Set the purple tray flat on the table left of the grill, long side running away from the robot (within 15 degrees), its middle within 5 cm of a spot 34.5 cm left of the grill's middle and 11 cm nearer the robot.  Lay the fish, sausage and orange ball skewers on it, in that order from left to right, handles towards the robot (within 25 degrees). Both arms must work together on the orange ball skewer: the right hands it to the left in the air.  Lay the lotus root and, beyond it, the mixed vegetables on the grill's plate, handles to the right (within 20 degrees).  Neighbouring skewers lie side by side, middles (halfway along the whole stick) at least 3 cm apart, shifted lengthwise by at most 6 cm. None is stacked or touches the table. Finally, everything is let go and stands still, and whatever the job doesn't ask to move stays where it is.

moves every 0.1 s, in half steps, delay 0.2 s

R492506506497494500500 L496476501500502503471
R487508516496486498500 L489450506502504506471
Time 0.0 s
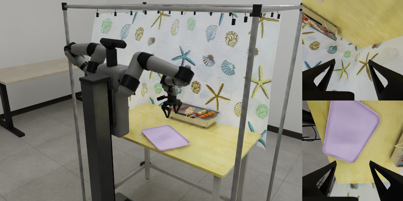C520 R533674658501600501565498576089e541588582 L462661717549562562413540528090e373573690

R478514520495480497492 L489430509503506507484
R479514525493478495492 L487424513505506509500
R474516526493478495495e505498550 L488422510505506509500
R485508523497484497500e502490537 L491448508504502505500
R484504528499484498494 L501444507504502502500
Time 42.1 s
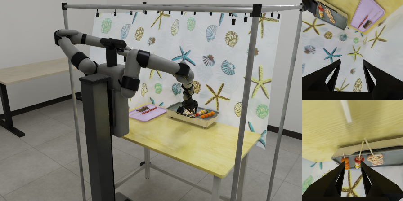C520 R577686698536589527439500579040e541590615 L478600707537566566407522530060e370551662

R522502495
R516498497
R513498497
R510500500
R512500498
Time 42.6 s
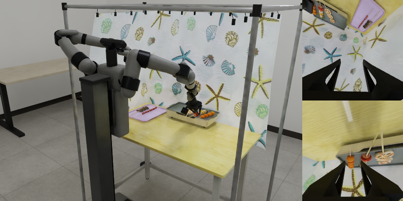C520 R582687696536589527440500580040e541591615 L478600707537566566407522530060e370551662

R510498500
R508498501
R507498502
hold
R498498504
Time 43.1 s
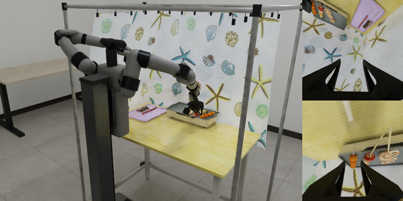C520 R585687695537589527440501580040e542591615 L478600707537566566407522530060e370551662

R498496504
R500496503
hold
hold
hold
hold
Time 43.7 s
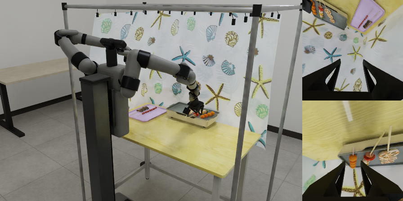C520 R584687695536589527440500580040e542592616 L478600707537566566407522530060e370551662

R501504502
R503508503
R504512502500502500489
R503512503501502502489
R504510505500502500494
R507510505
R503506503
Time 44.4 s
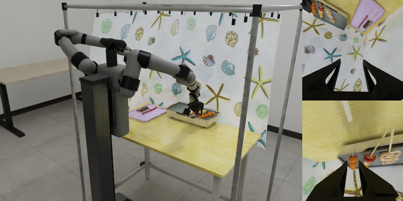C520 R585689696536589527441499580029e541593617 L478600707537566566407522530060e370551662

R501508502
R501510502
R501514502
R498512501
R500512500
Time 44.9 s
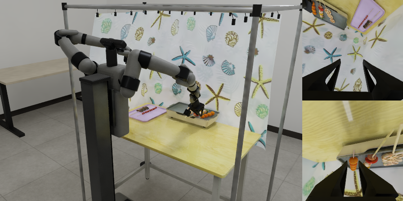C520 R586691696536589527441500581029e541595618 L478600707537566566407522530060e370551662

R501510502
R501512502
R501510504
R501510502
R501510502
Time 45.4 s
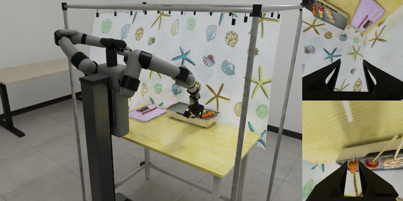C520 R586694696536590526440500580029e541597619 L478600707537566566407522530060e370551662

R504510502
R503510503
R503504503503502500470
R500500500500500500470
R500500500500500500485
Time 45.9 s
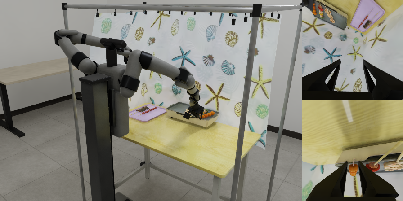C520 R585696696535590527440500580015e541598619 L478600707537566566407522530060e370551662

hold
hold
R502486499 L496486483495500507500
R503472497 L495472465490500513500
R497452497503500500498 L494446441488502523500
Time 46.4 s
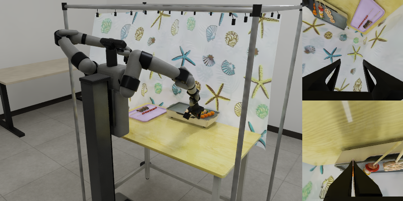C520 R585695697535590528440499580002e541596618 L477599704536568564407521529060e371550662

R500440487503500503498 L487438426483500529500
R488448476509498511498 L499444426486498524500
R477458475515494516498 L509462438489494519500
R481480477510496512498 L510482458494496512500
R476482476513496516498 L528490467501488502500
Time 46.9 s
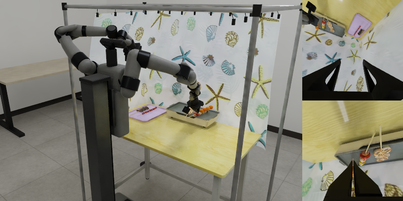C520 R581683696527589536437488577002e542590612 L477587689521581555404507525060e376545660

R458474477522490524498 L542496466503478495500
R457470473523490525498 L561502464510474490500
R468474467520494522498 L563512470513472487500
R474482477514496514498 L546512481510480490500
R469482481514494517498 L551510480508484488500
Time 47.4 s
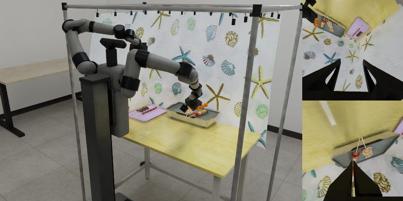C520 R572677690508584553436464567002e542585601 L489587680513577563401510508060e392535657

R464476480519492521498 L559510481509478482500
R472482481514494517498 L551512480508484488500
R476486476513496516498 L546524484505492493500e573488505
R464480478518492519498 L558526492504494489500e581494517
R470488478514494517498 L549528494502498493500
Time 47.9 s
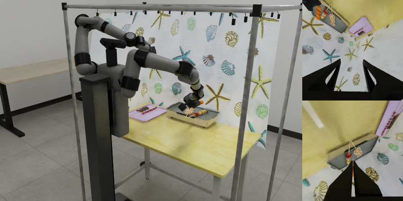C520 R565671687493576564437447557002e542584594 L499590676511572568402519497060e409530654

R474490477513494516498 L546534496500504497500
R465484479515492519498e499510467 L555536502498510494500
R467486478514492517498e501514466 L551538505496510495500
R475486479513496516498 L543546509494514499500
R471484477514494517498 L548548515493518501500
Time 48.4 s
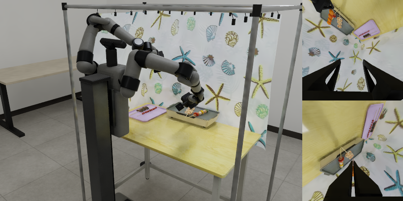C520 R556667683477564573444430544002e542585588 L513599674518572567402522503060e424530659

R471478483517492517498 L550554514493520503500
R484490487509496508498 L550558508491526505500
R493514482 L549562507489528506500
R496518485 L547560511489526506500
R499504498 L548558512488524502500
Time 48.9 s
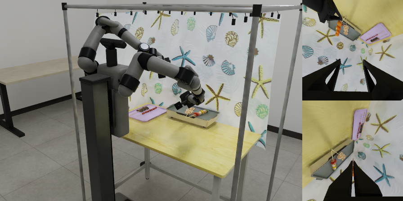C520 R552663680468554578449421534002e542588581 L525611678529575559404523519060e433535669

Re501514489 L547558514486524501500e531538560
Re502516486 L545558515486522501500e529542561
R499508493 L545558520483522501500
R498510491 L543560522483522501500
L543558525482520499500
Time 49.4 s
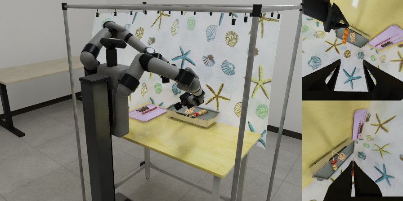C520 R551663680468553578450420534002e542590580 L538623683540580544410526535060e440543681

L540558524479520499500
R501496502e501516489 L541556526479520499500
Re503516487 L539556530480518498500
R499506496 L541558526479518496500
R498508494 L540556521478518498500
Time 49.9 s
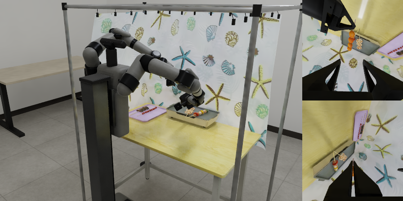C520 R552662680469553579449421533002e542591579 L549635692548584525417535543060e445555692

L536550520478518498500
L526532507486512498500
L521528504489510499500
R501496502e501514489 L523524500487514497500e514542517
Re501516489 L521526506489512499500e514542517
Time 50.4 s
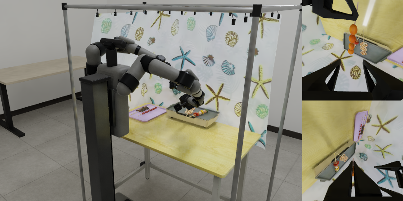C520 R551664679468554578450421535002e542592578 L557645699552585508423542547060e450567699

R497506497 L512526506490508500500
R497508497 L512520498492508499500
R501496504 L512512493492508499500
R504496502 L507512497494506499500
R503496503 L507510497494506499500
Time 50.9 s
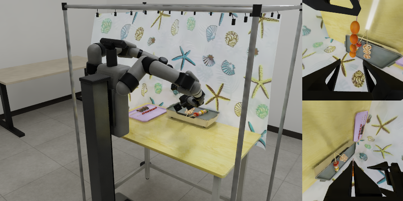C520 R551664679468554578450421535002e542594577 L561649702553585500426546549060e453574701

L506510495494506499500
Re501514492 L507508497494506499500
Re500514490 L505510496494506499500
R499506496 L503508495494504499500
R496506495 L501506492
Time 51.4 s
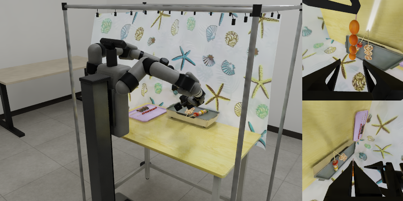C520 R552662680469554578449421534002e542595576 L563651703554584497427548549060e455577701

L501502492
L500500490
L498502491
L499502493
L501500494
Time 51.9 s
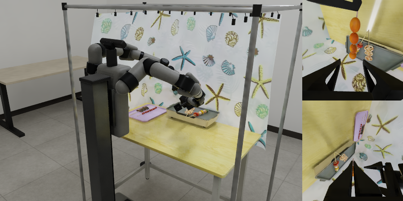C520 R551664679468554578450421535002e542596576 L563651703553584496427549549060e455578701

hold
hold
hold
L500510497
L502518496500502500500
L508532494
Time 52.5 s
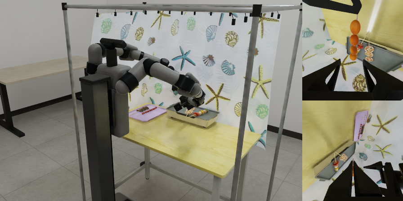C520 R551664679468554578450421534002e542596575 L564652702554584494428549549060e456579701

L511540494500502500500
L508538491
L502522493
L505516496
L508518501
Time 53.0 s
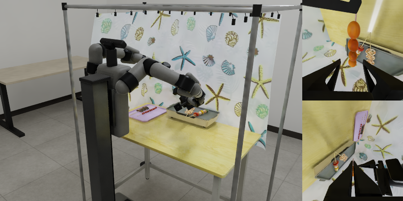C520 R551664679468554578450421534002e542596575 L566658700554584493429550550060e459583700

L506520498
L505516496
L506514498
L507514499
L509514495
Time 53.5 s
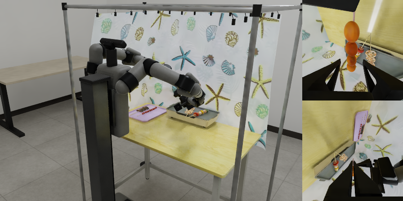C520 R551664679468554578450421534002e542596575 L567662701554584494429549550060e461586699

L506508495
L502504496500502500460
L500500500500502500460
L498500501500500500460
L500500500500500500475
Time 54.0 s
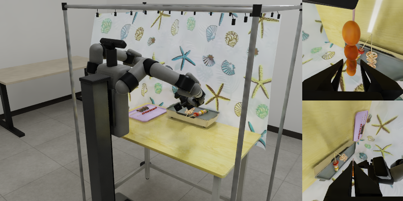C520 R551664679468554578450421534002e542596575 L569664700554584493429549551026e462588698

L500500503501500502475
L498500501500500500475
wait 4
R500500500500500500522
R500500500500500500522
R500500500500500500516
hold
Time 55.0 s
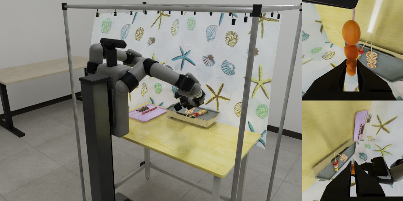C520 R551664679468554578450421534021e542596575 L569664700554584493429549551026e462588698

hold
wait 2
R506492488
R510482474
R515474462498504504500 L485502520503500503490
R517468461497506505500 L470504537505500506490
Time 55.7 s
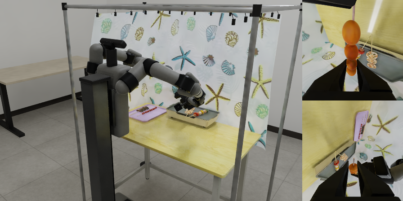C520 R553663677469555578449421535022e541594574 L569664700554584493429549551026e462587699

R512480483495512507500 L454508555508500509490
R503498503495518509500 L446508561510500510490
R497510513492520509500 L445508562510500510490
R498508510495512507500 L463504540506502508490
R500506513495512507500 L464504542506502508490
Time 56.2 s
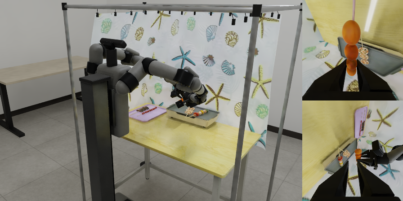C520 R556659673475557578460420545022e540588572 L559666711549587498426543553026e458586701

R502508519493520508500 L455506549508502509490
R500510523492522509500 L446508561510500510490
R497508515495514507500 L459504551508498507490
R498506517495514507500 L463506543506500508490
R499512518492520509500 L455512546508502509490
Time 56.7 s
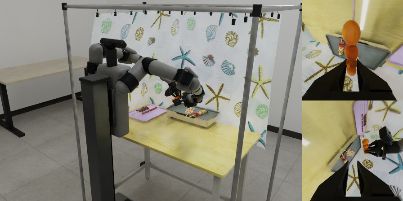C520 R556660677482560578471421554022e540588572 L550668722543590503424535554026e454584704

R496512524492522512500 L447518555509502511490e478502515
R497506515495514507500 L460510545506500508490e480504514
R497506515495514507500 L460516540505498506490
R501510517492520509500 L453528540506500508490
R496512521490522510500 L444536545507502512490
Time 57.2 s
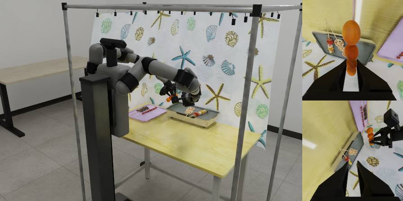C520 R557662681490564577486423562022e540589573 L541670732539592508423528558026e450584706

R494508515495512507500 L457526532505500509490
R497508515495512507500e504516502 L461528529503498507490
R501512517492520509500 L456536535506500508490
R498514520492522512500 L446548541508500509490
R494512512493514508500 L458534534503498507490
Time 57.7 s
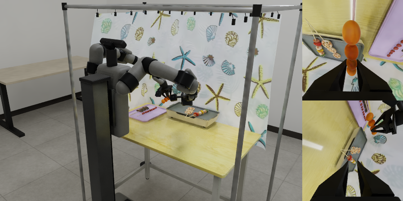C520 R557663686497568574502426568022e541591574 L532677739533593512423520560026e448585707

R493512513493514508500 L462532533505498506490
R497512515490518510500 L457540532506500508490
R496510521492520512500 L446550538508500509490
R494506515495514507500 L458538531506498508490
R493510513493514508500 L462534533508498507490
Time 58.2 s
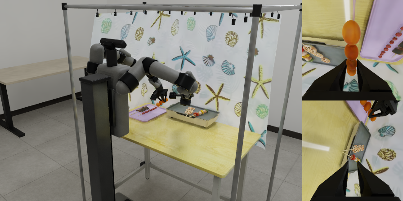C520 R557666689503572569519432571022e542594576 L522686747528595516422512561026e446589709

R495514517490518510500 L459538538508498507490
R495512522492520512500 L450548543509498508490
R493508516496514508500 L464536526505498506490
R494510518493518511500 L475540523505498503490
R496516524488528514500 L474552529507500502490
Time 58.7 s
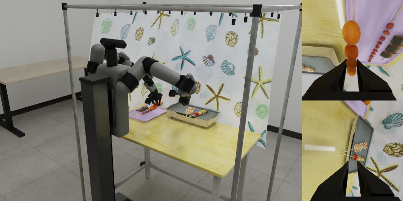C520 R557668693507576564533437571022e543599580 L511696753521596520421504561026e446594709

R492510522493518511500 L480542523507498502490
R492512519496520511500 L496540508
R503520516493530513500 L509538508
R502522519497534515500 L510532510
R498516522503534516500 L508526507
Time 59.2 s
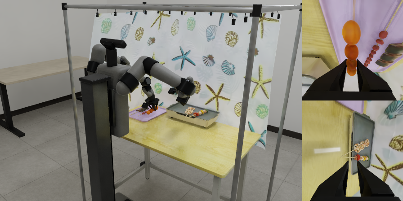C520 R558671698513581557555447564022e544605586 L506706757518596523421500562026e447601709

R510516515506536513500 L512510508503498495521
R509522511507536512500 L510500510505498496521
R509526508507536512500 L508496509503498497519
R508526509507536512500 L508496509
R508524509507538512500 L508484509
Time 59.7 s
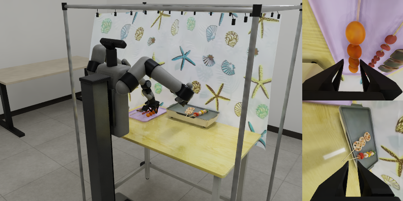C520 R559675702519581555578453542022e543616593 L506710756518596522421501561045e449604708

R506524508508538514500 L505472506
R503524507507534512505 L507446505
R504526505506532511505 L500426516507498499500
R500520503505524509500 L496438521507498499500
R500518503503520507500 L499442518506496501500
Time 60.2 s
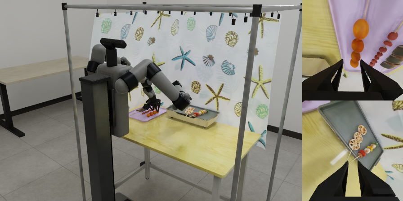C520 R562679704529579554590459512026e539629598 L509702754520596521422503563046e447599709

R504516502502518506500 L502446512
R503514503502516506500 L501450504e479468506
R500512500501514504500 L498456507e479474506
R502510499501512504500 L493468503
R502508499500508503500 L491478502
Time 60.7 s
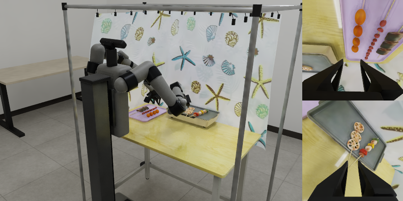C520 R562681705532579553593464497026e535638601 L511690755521595524421502561046e443591710

R504512499503516503500 L494486499
R506516501505524506500 L493494498
R501522502503524510500 L492498499
R496516501501514507500 L492498499
R500510503501512504500 L493498501
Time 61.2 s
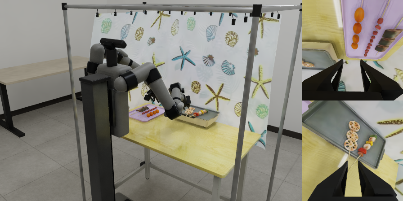C520 R564683706536578550593468482026e530645605 L511687756521595524421501561046e442588710

R503512500502516506500 L492498499
R503514500503520507500 L494498502
R500516500503520507500 L495498504
R497514500501510504500
R496510498e480514511
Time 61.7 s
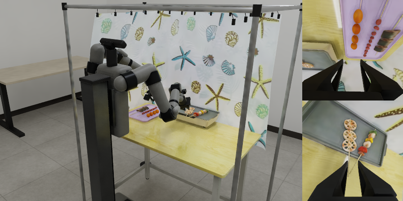C520 R565684707540578549591474468026e524651609 L510687756519595524421501561046e442588710

R499504498e486510508
R496504498
R497502500
R497500500
hold
